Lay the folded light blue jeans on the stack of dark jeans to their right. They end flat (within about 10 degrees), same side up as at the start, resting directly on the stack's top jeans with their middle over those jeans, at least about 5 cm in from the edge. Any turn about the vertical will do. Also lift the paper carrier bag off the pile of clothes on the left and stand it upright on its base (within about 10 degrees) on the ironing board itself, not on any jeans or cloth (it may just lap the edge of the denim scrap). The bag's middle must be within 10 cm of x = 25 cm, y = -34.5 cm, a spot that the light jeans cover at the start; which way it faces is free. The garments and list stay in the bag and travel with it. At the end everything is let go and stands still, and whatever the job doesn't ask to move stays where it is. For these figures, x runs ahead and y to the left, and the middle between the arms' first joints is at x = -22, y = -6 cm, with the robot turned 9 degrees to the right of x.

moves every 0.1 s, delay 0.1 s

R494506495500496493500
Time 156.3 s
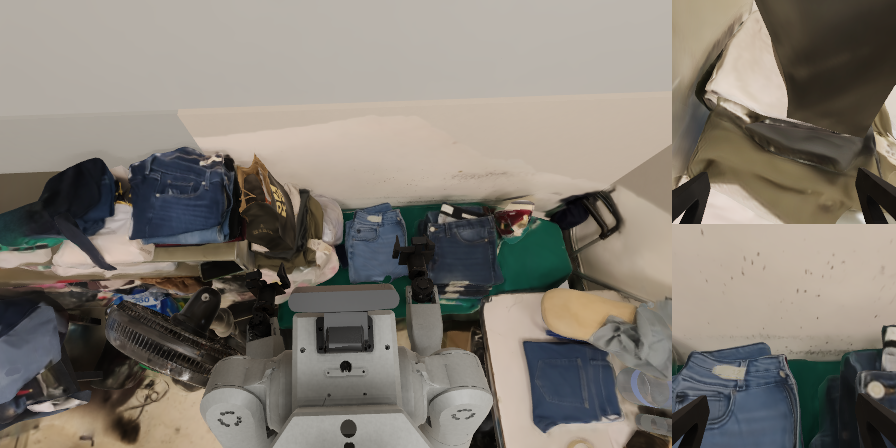C569 R555811357496538593600501504089e555799197 L435815331499540592594470514089e463786175

R488511490501493486500 L501497501
R485517486500491482500 L501497501
R488520485499492482500 L501497501
R487516486500491483500
R487515487500491483500
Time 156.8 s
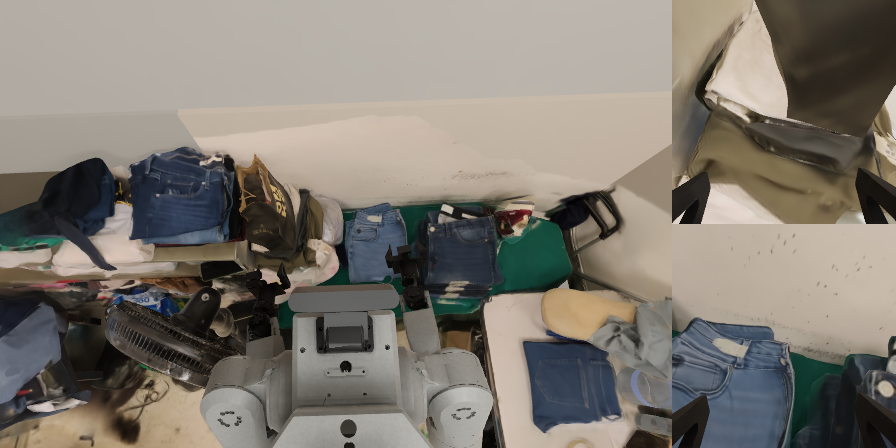C569 R549818351494537593596476516089e565796193 L435815331499540592594470514089e463786175

R487516487500492482500
R487516487500492482500
R486516487500491483500
R488516487500491482500
R488516488500492482500
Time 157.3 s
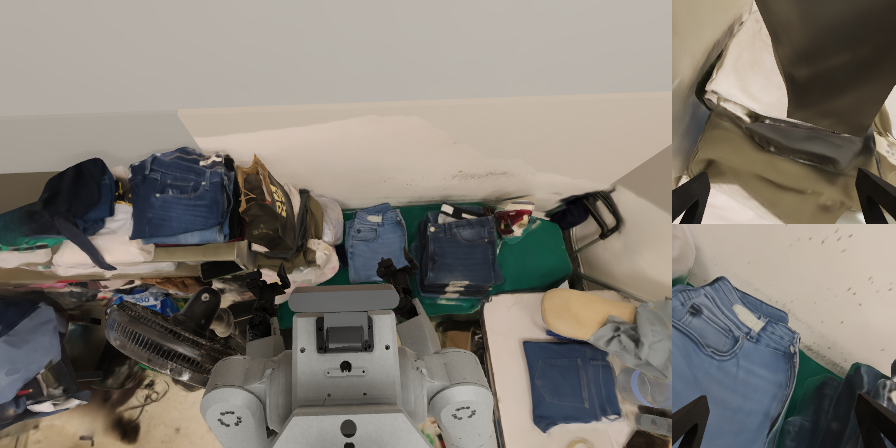C569 R542826344492538592579446529089e578792191 L435815331499540592594470514089e463786175

R487517488500492483500
R487519489499492483500
R487520489499492482500
R487519490500492482500
R487518492501492482500
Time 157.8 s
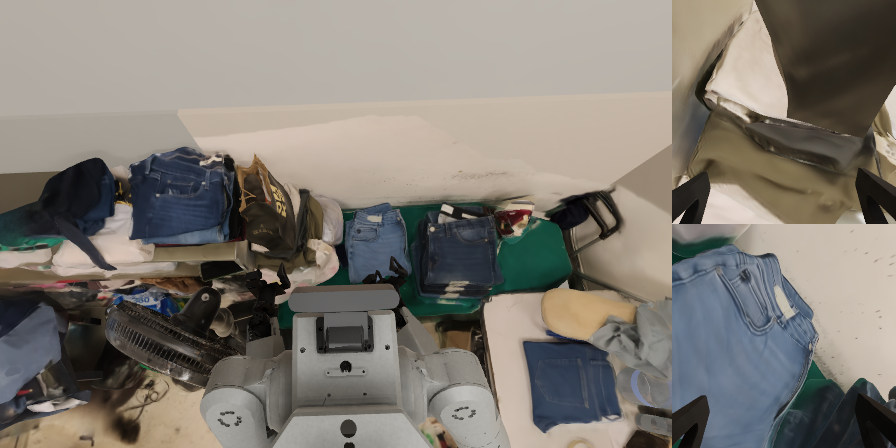C569 R534837336490540591549423540089e589790193 L435815331499540592594470514089e463786175

R487520492501492482500
R487520492500492482500
R488519493500492483500
R488518494501492483500
R490519495501493483500
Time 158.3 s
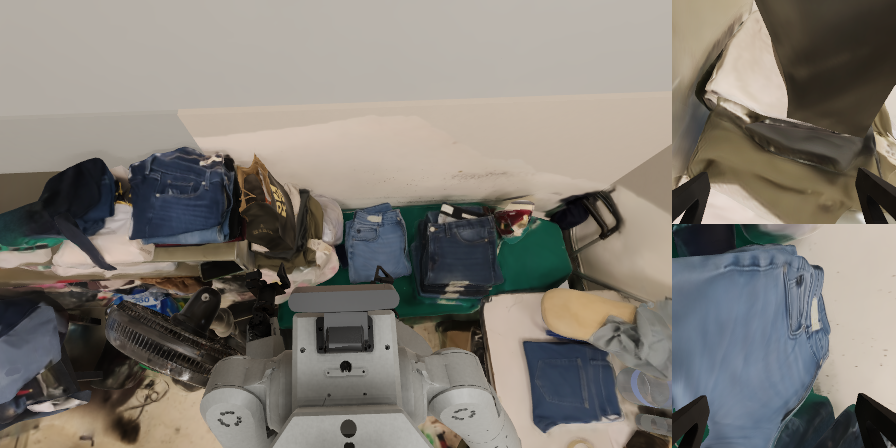C569 R526847330489541590516411543089e595790199 L435815331499540592594470514089e463786175

R490519496500494484500
R494520500500496488500
R498520503501497492500
R501512504501499496500e492505501
R500503504e492503498
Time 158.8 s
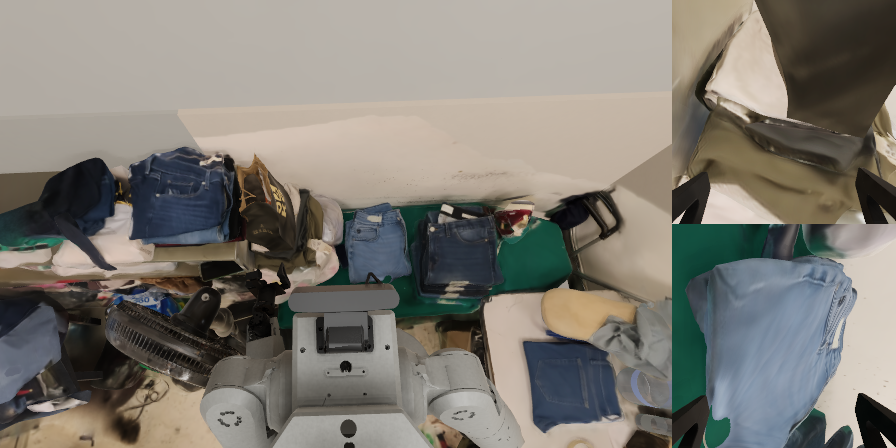C569 R524858327489543589493410543089e597792203 L435815331499540592594470514089e463786175

R498498502
R497497502
R498497502
R498497502
R498497501
R499498501
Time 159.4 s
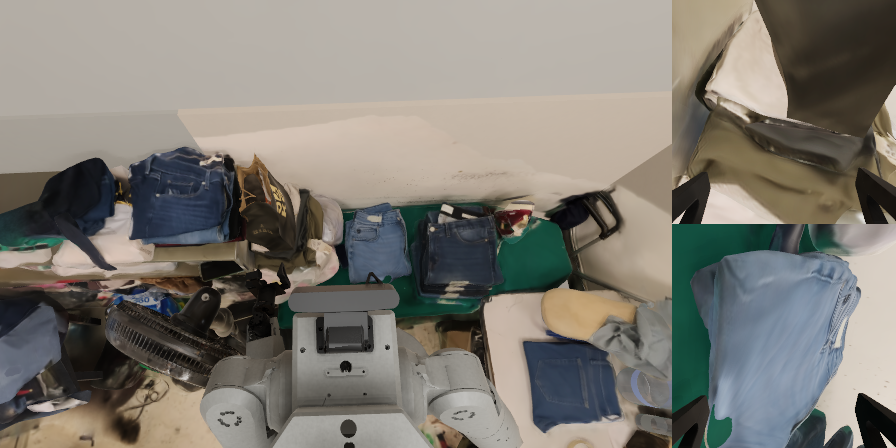C569 R524857328490543590494410542089e596792203 L435815331499540592594470514089e463786175

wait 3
R500503500
R500506500
R500507500
R500508500
R500508500
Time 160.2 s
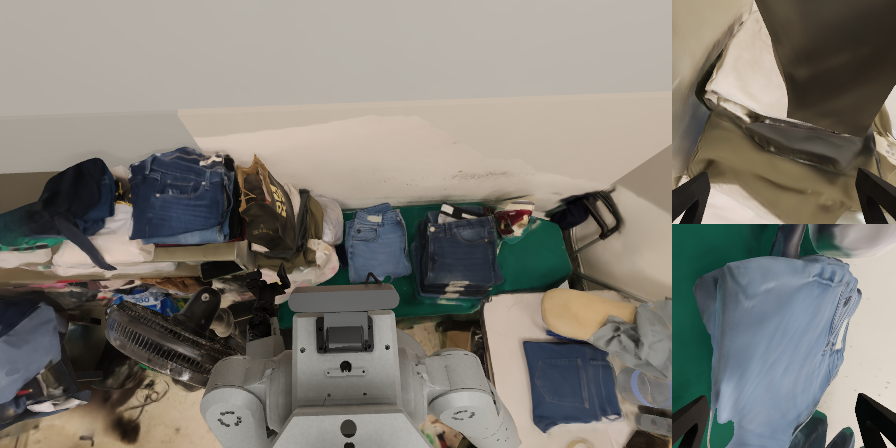C569 R524859328489543590494410542089e595792203 L435815331499540592594470514089e463786175

R500509500e491502497
R500509501e491503497
R501509501
R500509499
R501510499
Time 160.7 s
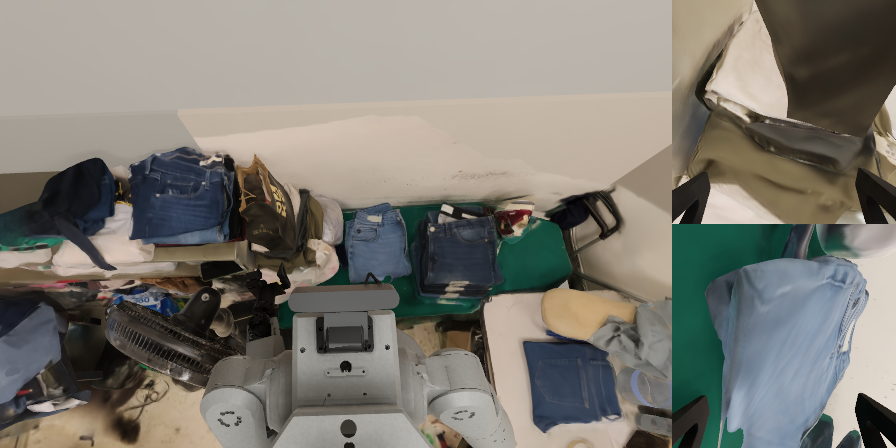C569 R524862328489543590494410542089e592793202 L435815331499540592594470514089e463786175

R501509500
R500511499
R500500500500500500500
R500500500
hold
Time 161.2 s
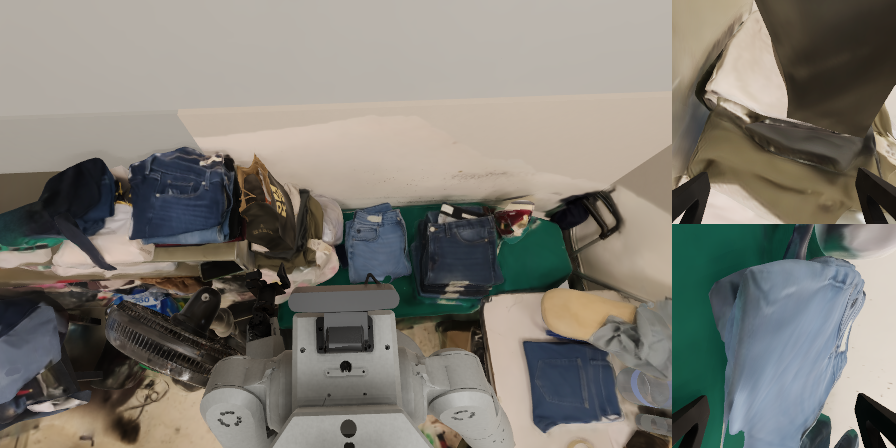C569 R523862328489540591494408540088e591794202 L435815331499540592594470514089e463786175

R501502500
R501502500
R501500503
R502497508497500500500
R501497516
R499497524
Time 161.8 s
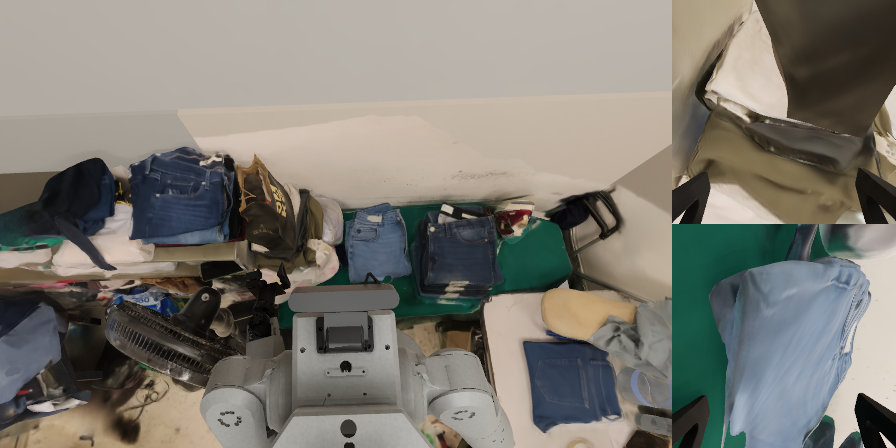C569 R523862329490543590494410543088e591794203 L435815331499540592594470514089e463786175

R499496525
R500498521
R499496513501500500474
R500495509502500500474
R501490508503500500460
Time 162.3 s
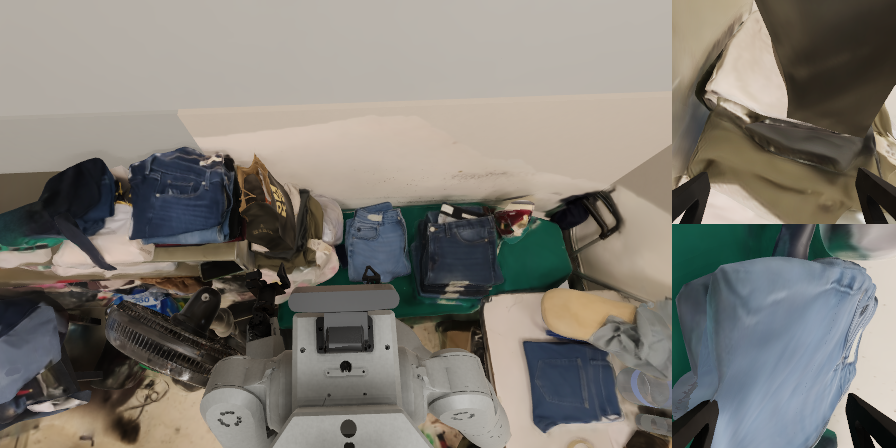C569 R522863336489546588494411546069e590797209 L435815331499540592594470514089e463786175

R502486508503500500475
R501482509503500500463
R501481510503501500478
R502481510502501500476
R502482510502500499487
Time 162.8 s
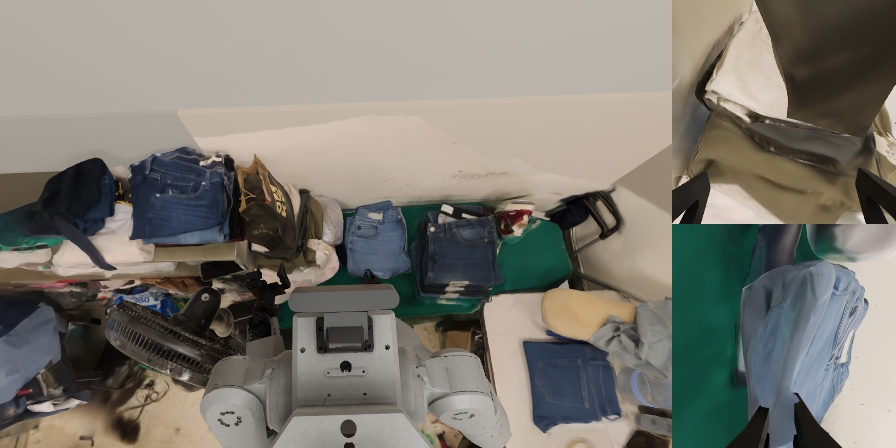C569 R522859337489546588495411546012e591797209 L435815331499540592594470514089e463786175

R501479511503499499489
R500477511503499499490
R499469514503500500490e501501503
R499462516504500500490e501501504
R499457518505500500490
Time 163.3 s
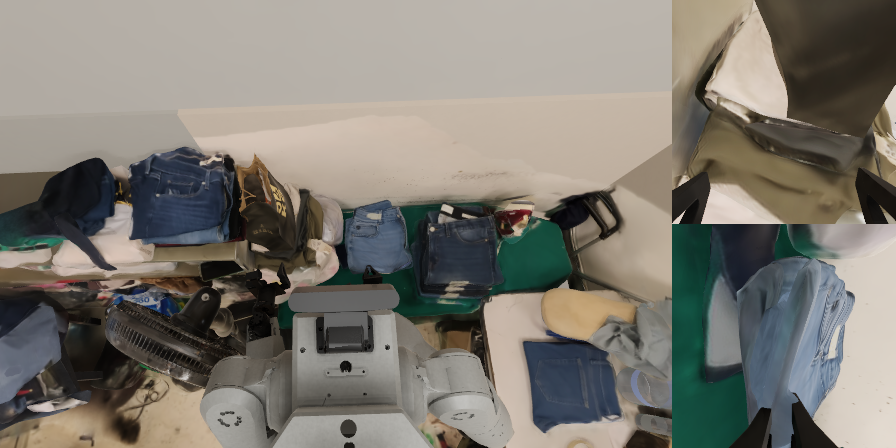C569 R522852340489548587495412548009e593796211 L435815331499540592594470514089e463786175

R500454520505500499493
R500459519505500499494
R500463517505500499494
R500500500500500500494
R500500500
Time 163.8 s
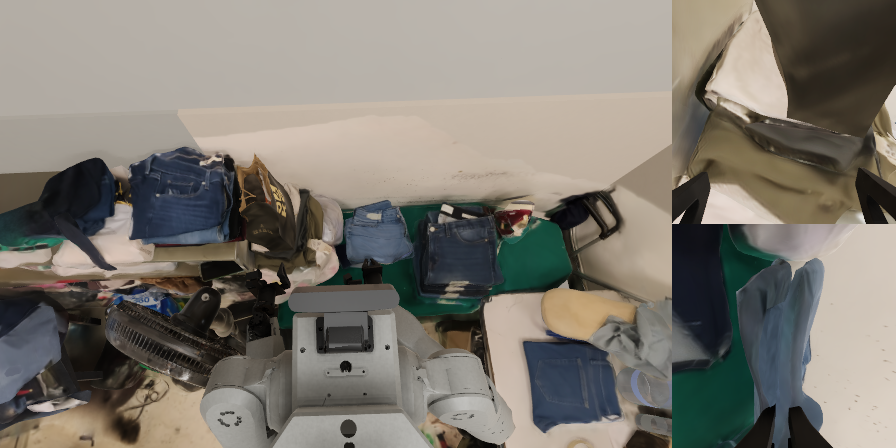C569 R521839346489547588495412547006e594797214 L435815331499540592594470514089e463786175

R500497501
R501495502
R501496503
R501496504
R501496504
